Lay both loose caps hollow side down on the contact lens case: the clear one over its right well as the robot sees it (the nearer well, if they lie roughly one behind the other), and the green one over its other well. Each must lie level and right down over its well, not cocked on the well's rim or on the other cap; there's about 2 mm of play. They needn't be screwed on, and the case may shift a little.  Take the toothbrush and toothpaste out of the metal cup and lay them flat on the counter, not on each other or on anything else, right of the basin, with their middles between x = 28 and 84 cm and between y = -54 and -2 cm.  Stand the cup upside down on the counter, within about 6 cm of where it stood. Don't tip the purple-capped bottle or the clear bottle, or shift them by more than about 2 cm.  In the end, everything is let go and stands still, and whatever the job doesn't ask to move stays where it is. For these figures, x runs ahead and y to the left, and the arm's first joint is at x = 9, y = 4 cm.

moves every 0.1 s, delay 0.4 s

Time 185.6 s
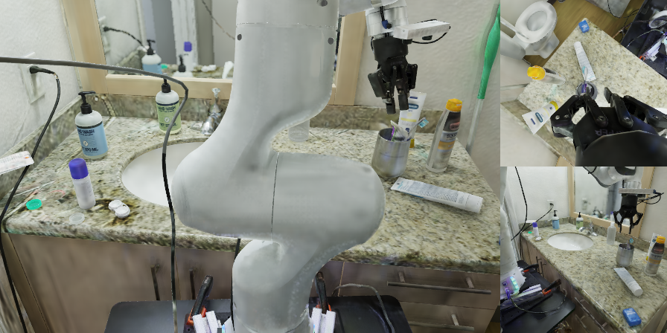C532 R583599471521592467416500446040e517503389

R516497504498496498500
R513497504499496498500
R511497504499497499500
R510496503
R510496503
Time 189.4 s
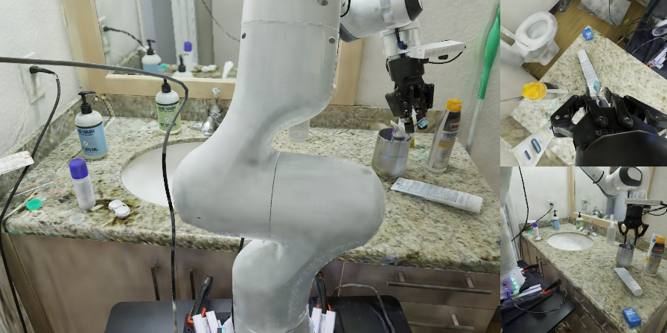C532 R594608464522589461414499448040e520507394

R497508502504503501500
R497506501503502501500
R498503500
hold
R499498500
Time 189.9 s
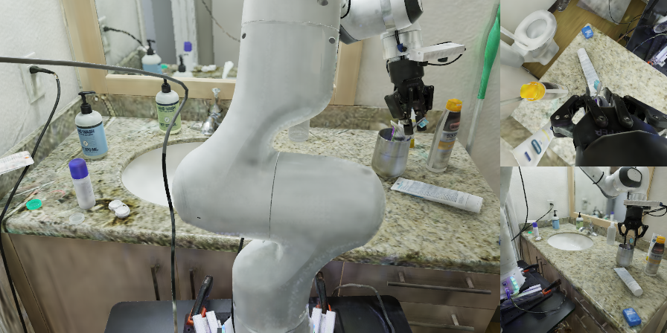C532 R593610465521590462413500450040e520507394

R499497500
R499497500
R499497500
R499498500
R499498499
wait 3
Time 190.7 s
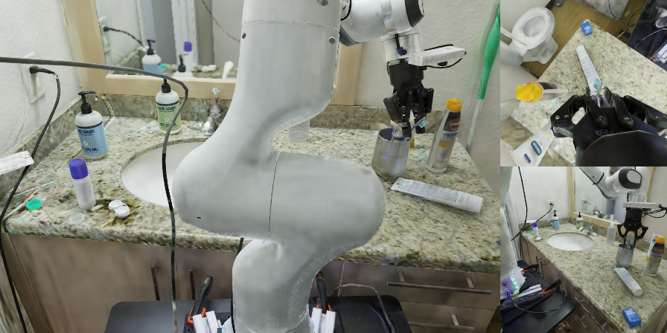C532 R593611465520591464413500451040e520507394

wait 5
R500500500500500500460
R500500500500500500460
R500500500499500500463
R500500500499500500473
R500500500499500500483
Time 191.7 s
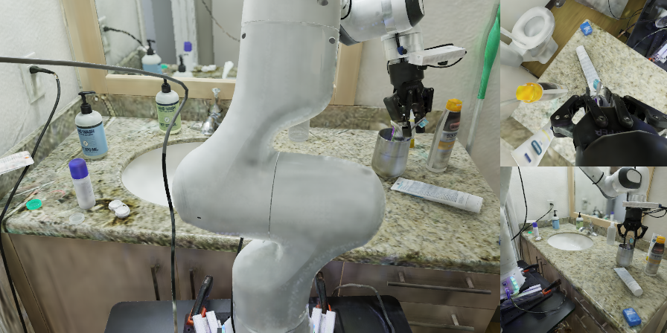C532 R593611465520591464413500451038e520506394

R500500500499500500492
R500500500499500500493
R500500500499500500493
R500500500499500500493
hold
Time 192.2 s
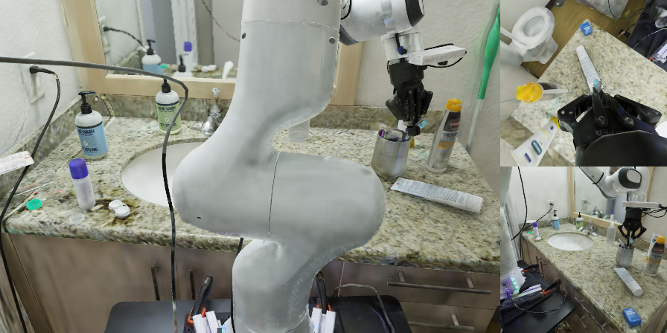C532 R593611465520591464413500451007e520506394

hold
hold
hold
R505487497
R509475492
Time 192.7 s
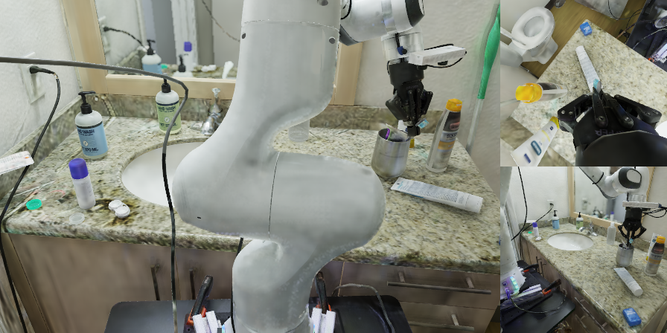C532 R593611465520591463413500451007e520506394

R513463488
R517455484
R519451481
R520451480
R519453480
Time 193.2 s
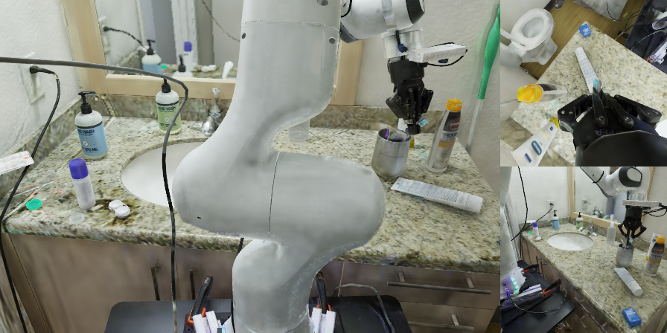C532 R593609464520591462412499452007e520506393

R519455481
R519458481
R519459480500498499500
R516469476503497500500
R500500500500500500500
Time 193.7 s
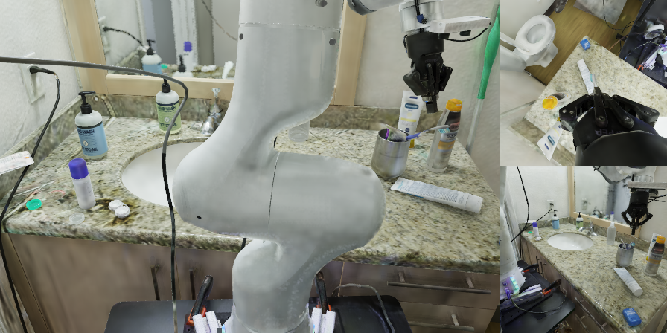C532 R598592459519591463412499453000e520502386

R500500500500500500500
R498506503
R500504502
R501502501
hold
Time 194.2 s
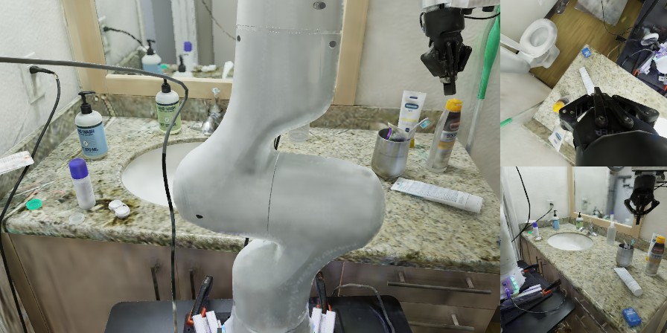C532 R601581454518592465412499452000e520500381

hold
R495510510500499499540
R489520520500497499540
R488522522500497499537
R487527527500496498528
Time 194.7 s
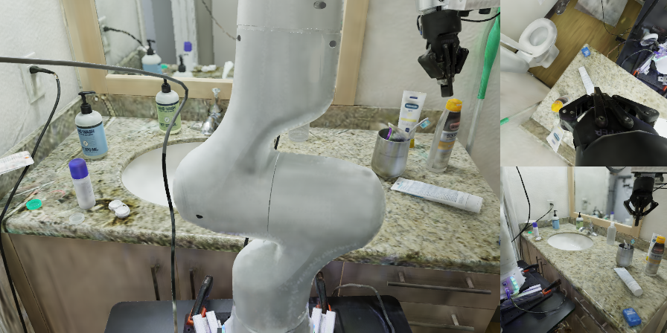C532 R601582454518592464412499452000e520500383

R489528528501496498518
R491526527502497497509
R495519520502498498500
R497516518502498498500
R498513517503498498500
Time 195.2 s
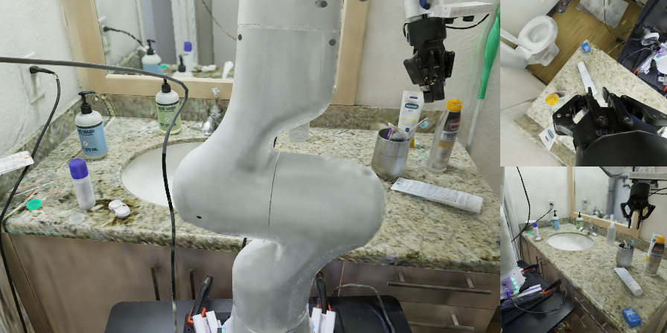C532 R596588459520591463415497448035e520502385

R499512517503499498500
R498511516503499498500
R499510515503499498500
R499510514503499498500
R499509514502499498500
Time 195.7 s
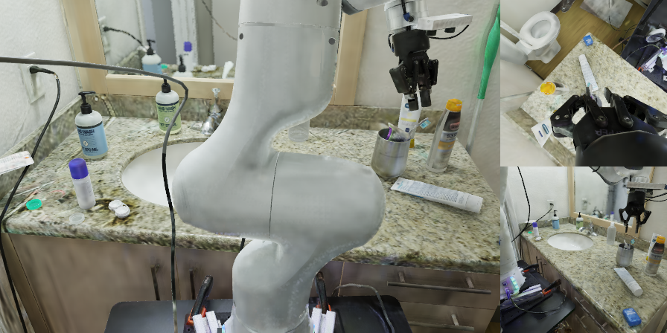C532 R592594465522590463416498445040e519504390

R499509514
R500508513502499498500
R502506512503500498500
R504504510503500498500
R504503509503500498500
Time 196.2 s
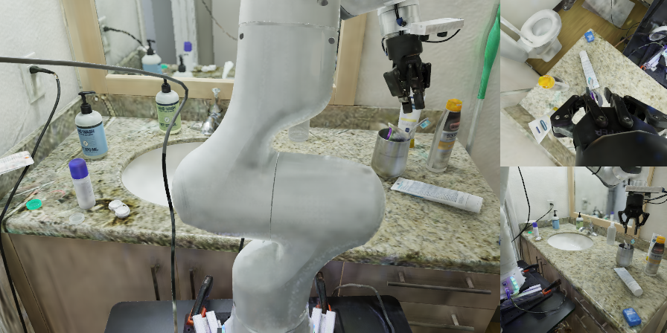C532 R590597468523590463418498444040e519505391

R504502508503500499500
R504502508503500499500
R504502506
R503502504
R502501502
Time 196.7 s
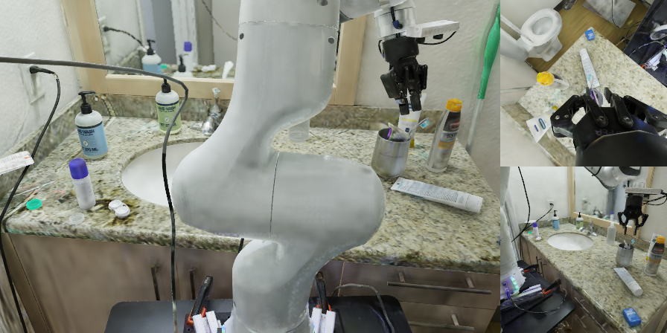C532 R590598469524590464418498443040e518505392

hold
hold
hold
hold
hold
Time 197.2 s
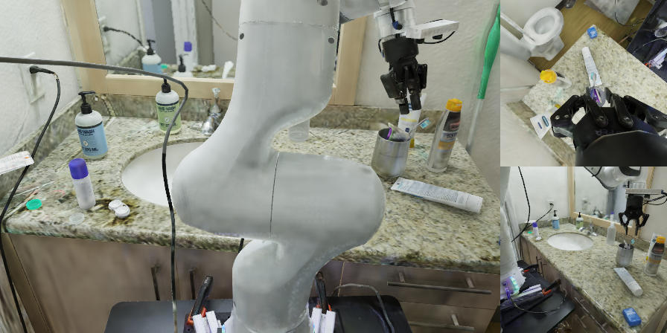C532 R590599471525591465418500443040e519505393

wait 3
R502508497500498500500
R505516493
R506522490499496500500
R506524487499495500500
R505521487499495500500
R504514489499495500500
R503509490499495500500
